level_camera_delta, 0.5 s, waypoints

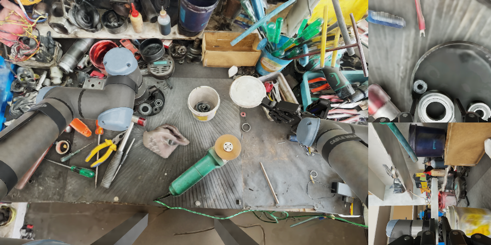R 255 648 239, -84 0 54, 0 100 -1, 13. L -152 774 265, 1 100 -4, 85 1 53, 48. Camera 793, 0 97 26, 100 0 0

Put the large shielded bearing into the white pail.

R500500500500500500487 L518358504502504500460
